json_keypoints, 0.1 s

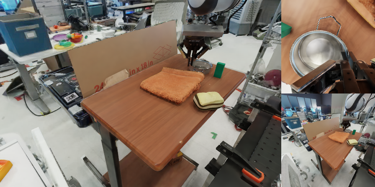R 647 -130 32, 0 0 -100, 77 64 0, 8. Camera 287 476 343, 61 -54 -58, -66 -75 -1
{"arm": {"points": [646.4, -130.3, 152.2, 636.1, -139.1, 32.2, 657.3, -121.4, 32.2]}}

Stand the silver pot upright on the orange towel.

{"arm": {"points": [656.7, -123.1, 180.2, 648.4, -129.3, 60.2, 663.9, -116.5, 60.2]}}
